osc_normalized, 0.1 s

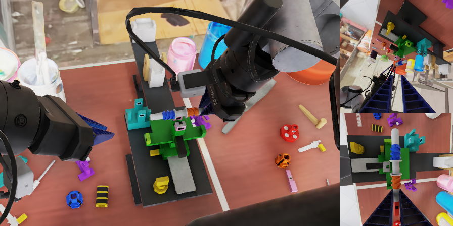R 369 -52 276, 14 25 -96, 99 -4 13, 12. L 310 161 361, 11 -67 -74, 86 43 -27, 19. Camera 38 198 856, 49 -26 -83, -28 -95 14

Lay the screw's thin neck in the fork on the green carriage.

[-0.005, 0.001, -0.010, 0.000, 0.000, 0.000, 1.00, 0.000, 0.000, 0.000, 0.000, 0.000, 0.000, 0.64]
